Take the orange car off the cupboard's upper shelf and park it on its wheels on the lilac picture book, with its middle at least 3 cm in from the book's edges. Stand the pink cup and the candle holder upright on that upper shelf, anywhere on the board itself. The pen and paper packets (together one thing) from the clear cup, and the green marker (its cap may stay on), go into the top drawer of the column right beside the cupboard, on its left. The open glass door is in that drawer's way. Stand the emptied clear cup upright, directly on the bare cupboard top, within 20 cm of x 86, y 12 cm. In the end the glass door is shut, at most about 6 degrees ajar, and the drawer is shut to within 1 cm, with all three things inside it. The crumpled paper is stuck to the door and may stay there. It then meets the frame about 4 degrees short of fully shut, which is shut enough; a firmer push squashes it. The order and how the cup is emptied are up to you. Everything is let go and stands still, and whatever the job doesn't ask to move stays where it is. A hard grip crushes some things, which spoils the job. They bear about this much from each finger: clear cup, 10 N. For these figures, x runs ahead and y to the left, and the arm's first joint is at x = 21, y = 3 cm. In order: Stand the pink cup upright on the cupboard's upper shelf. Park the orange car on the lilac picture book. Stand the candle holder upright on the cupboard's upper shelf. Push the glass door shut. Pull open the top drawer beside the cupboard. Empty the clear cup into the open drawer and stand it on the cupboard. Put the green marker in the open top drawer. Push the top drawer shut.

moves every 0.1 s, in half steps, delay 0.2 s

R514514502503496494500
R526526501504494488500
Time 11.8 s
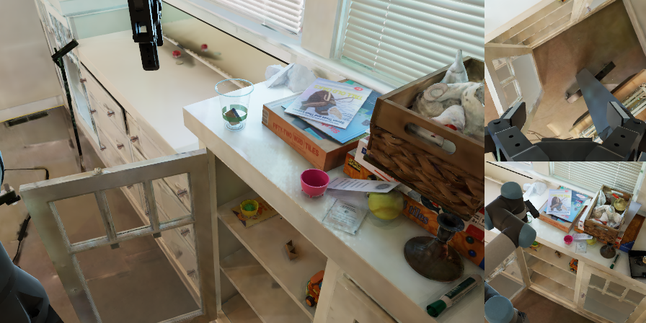C538 R462552379501600499510499401085

R552554503509488479500
R568572503510484471500
R588594504513478463500
R594600504513476461500
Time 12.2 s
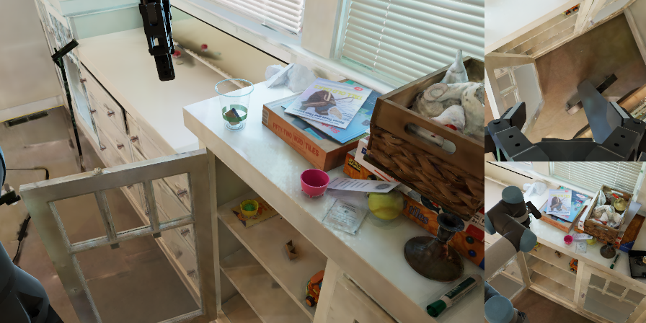C538 R469558379510599503515501401085

R600606505515476460500
R600608505515476460500
R598608505515476460500
R596610505515476460500
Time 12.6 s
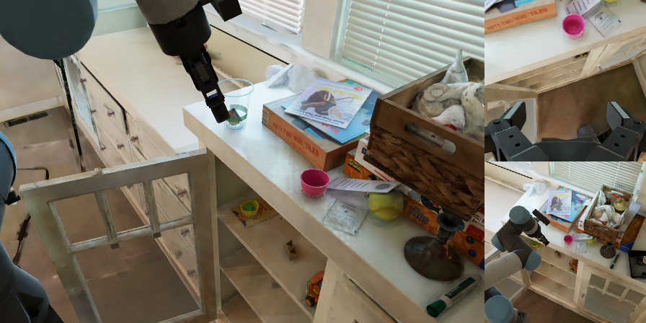C538 R487575380534593515530505405085

R596608505515476460500
R596608505515476460500
R584596505513478465500
R570584505512480471500
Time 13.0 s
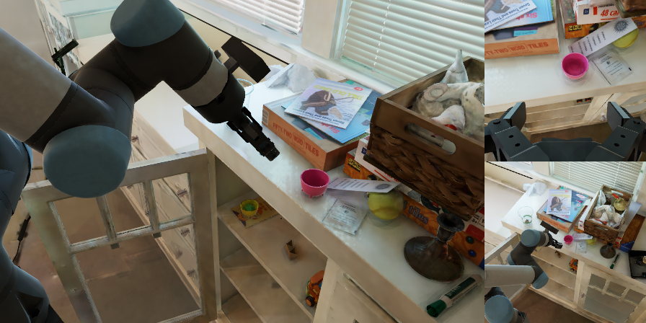C538 R506594382554578531546504411085

R546558502509486481500
R530540500506492487500
R512518500503498494500
R504510501
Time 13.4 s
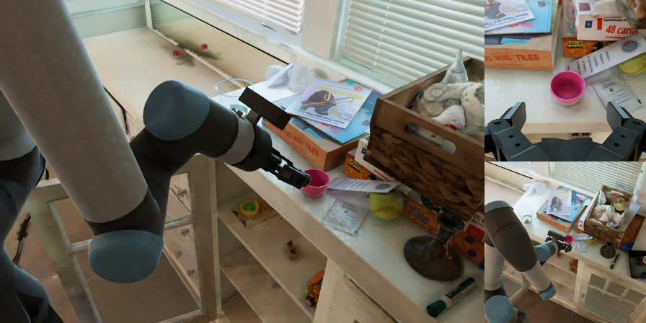C538 R518607383563565543556500417085

hold
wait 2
R509514507500500502492
R522526515500500502492
R537540527500500500492
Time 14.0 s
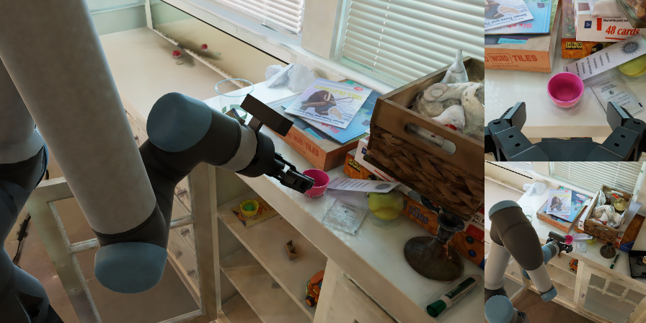C538 R519609383563564543556500417085

R544546532
R546552536
R546552534
R536542529
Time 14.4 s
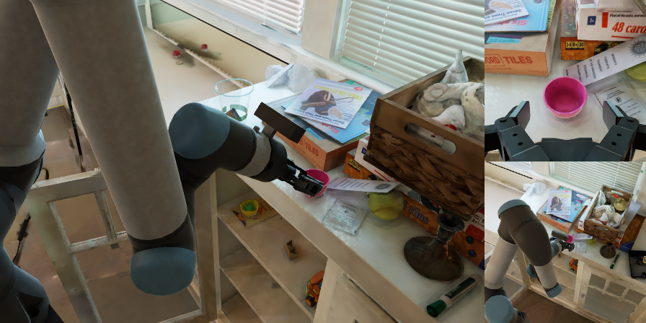C538 R526615387564564543556500417077

R527530522
R513514512500500500460
R503508504500500500460
R498502500500500502460
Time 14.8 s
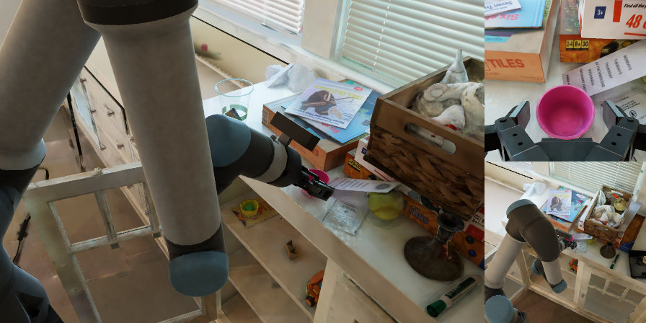C538 R533622392564564543556500417076

R498502500500498502460
R491484495500498502460
R483466490500500500460
R481456487500500500460
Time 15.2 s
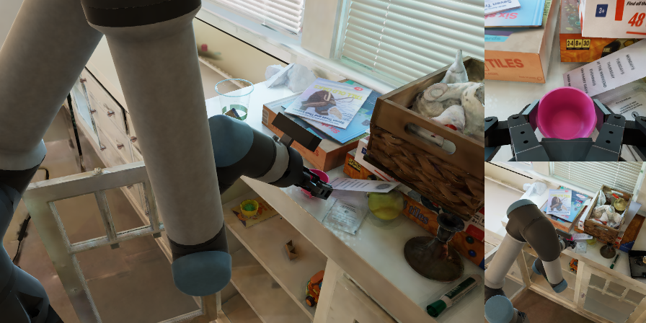C538 R533622392563564544557500418052

R483462490500500500460
R491478493
R494490497
hold
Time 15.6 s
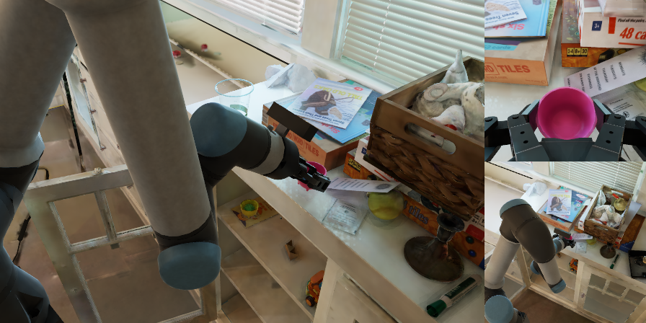C538 R530616390563564544557500418052

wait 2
R478500497498500502490
R458502496496500503490
R416506493493500509490
R390508493492500511490
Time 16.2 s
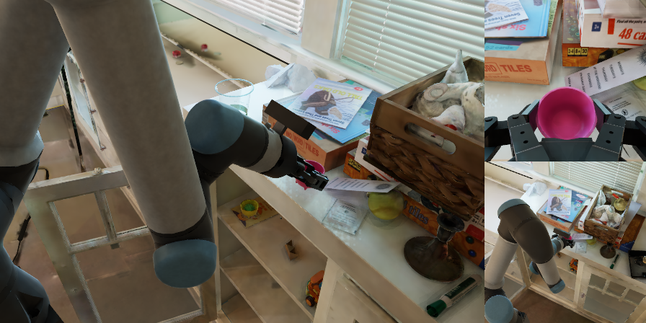C538 R528615390563565543557500418052

R369530499492500513490
R368552505492500511490
R395592518495500507490
R420616526
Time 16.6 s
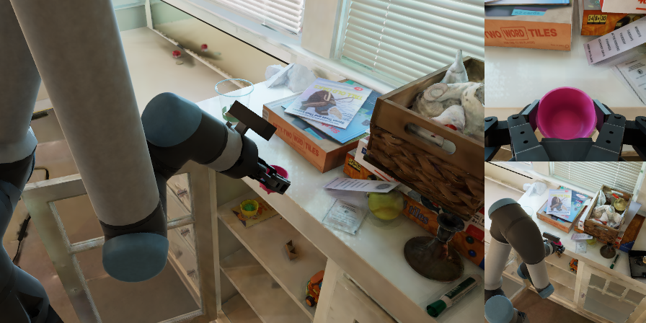C538 R509619389558571540557500418052

R451638536
R463642537
R473646539502500498490
R471646538
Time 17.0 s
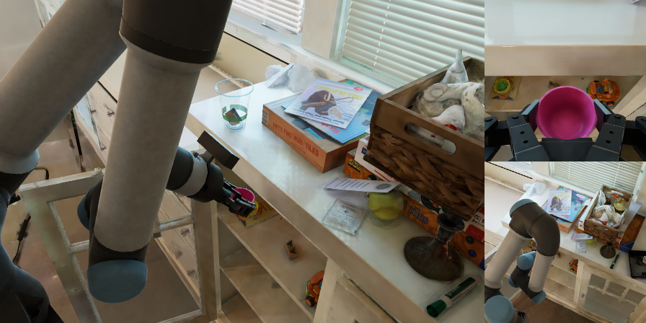C538 R495639394557573539557500418052

R473646539503500496490
R472644541
R485640549503500496490
R494636558
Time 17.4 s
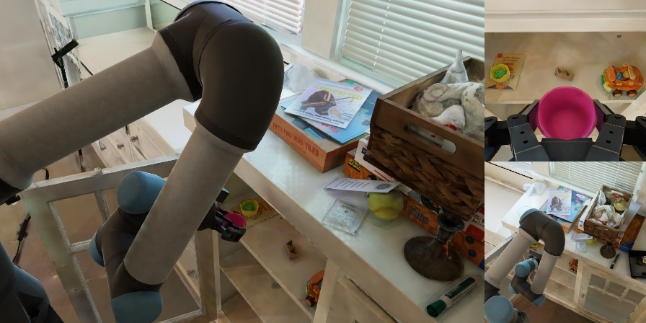C538 R490665401558571540557500418052

R519624573503500494490
R530614581503500494490
R550594591505500495490
R560582595504500497490
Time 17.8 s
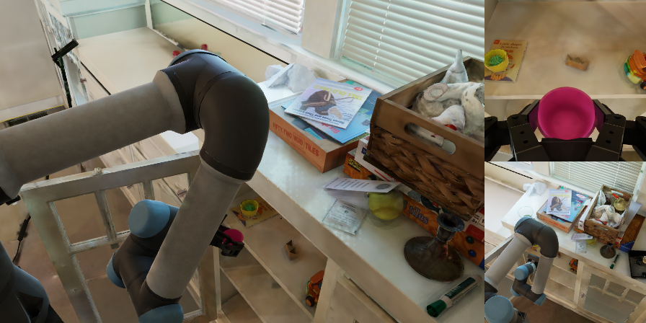C538 R491689412560569541557500418052

R568570598
R568568594503500496490
R562564581
R558562566501500496490
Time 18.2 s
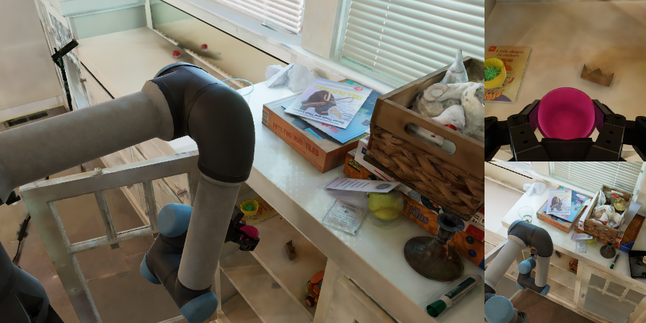C538 R503703430562566543556500417052

R548554549
R543550538
R529540524
R522534517
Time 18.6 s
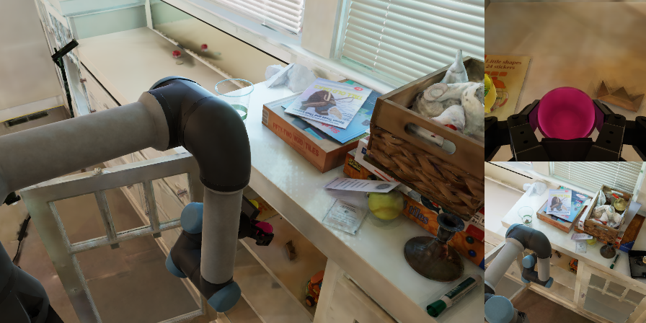C538 R514713442564564543556500417052

R509520507
R504512503
R498506500500500502524
R498506500500500500524
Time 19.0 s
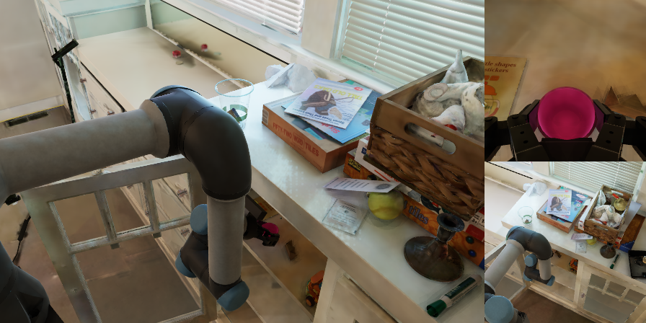C538 R518717445564564543556500417052

R498504498500500500524
R498502498500500500518
R498500500500500500506
hold
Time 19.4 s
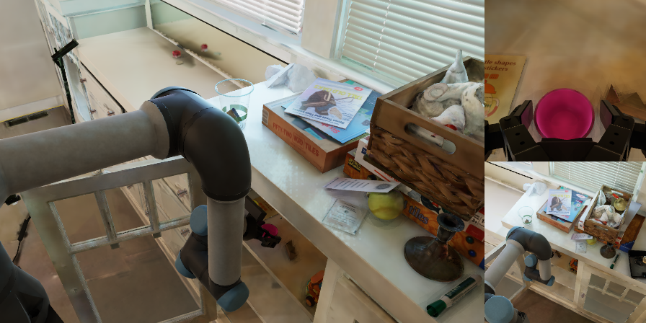C538 R518718444563564543556500417074

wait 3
R489490492
R480478485
R464458467
R455442456
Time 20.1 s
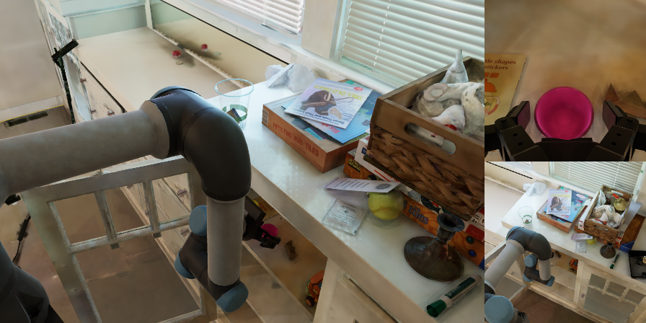C538 R517717444563564543556500417077

R475442430502504500470
R501448413502508498470
R536462398502510498471
R546470397500510498487
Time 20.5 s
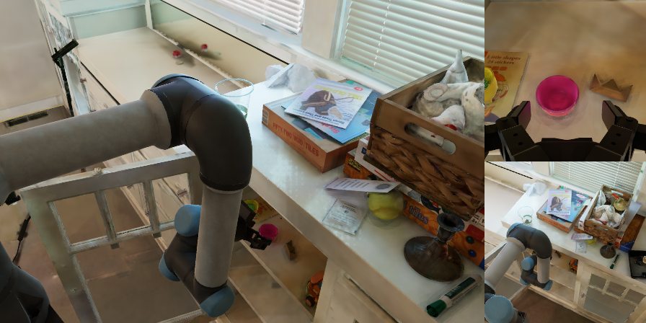C538 R510709434564564542555500417068

R556476397500512498500
R554476398501512496500
R554476396503512496500
R554476396502512498500
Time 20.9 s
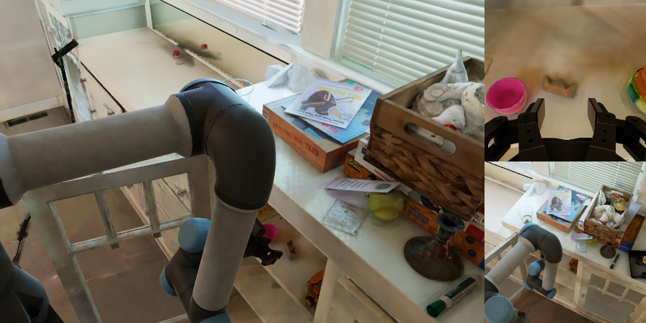C538 R518704415567563538550500413047

R549480406502512498500
R546480415500510498500
R532486440500506498500
R522490457
